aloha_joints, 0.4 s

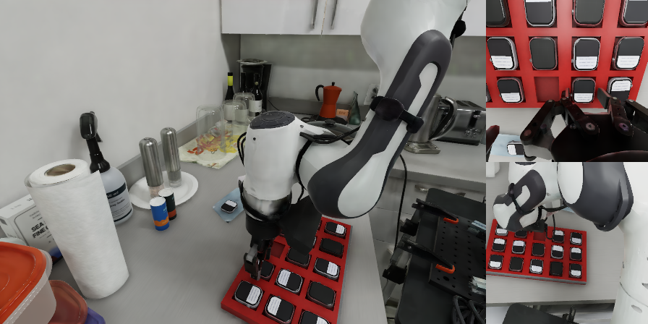R joints 26 35 10 -122 -18 156 37, 442 345 30, 0 0 -100, -24 97 0, 55. Camera 248 645 483, 56 -67 -48, -76 -65 2
[0.452, 0.616, 0.177, -2.134, -0.310, 2.723, 0.648, 0.63]

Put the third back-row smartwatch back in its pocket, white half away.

[0.429, 0.530, 0.185, -2.144, -0.254, 2.649, 0.718, 0.63]
